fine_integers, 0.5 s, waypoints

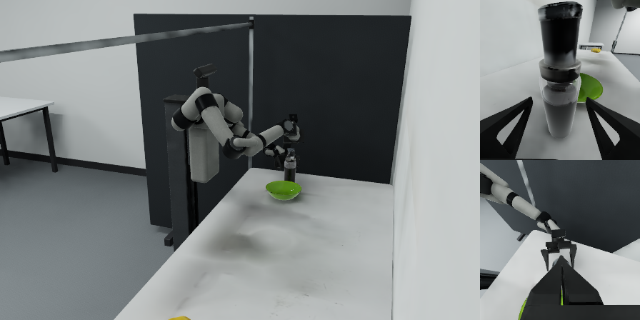R 413 213 258, -31 79 -53, 93 37 1, 0. L 405 234 102, 45 -89 -9, -89 -45 -1, 89. Base. Camera 886 -1791 898, -33 88 -34, 94 35 0
41305,21291,25771,-12366,-18346,-6928,0,40451,23440,10193,16253,-10108,14842,8915,0,0,0

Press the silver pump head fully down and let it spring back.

41348,21219,24672,-12378,-18321,-6894,0,38771,25997,10643,16253,-10127,14772,9000,0,0,4
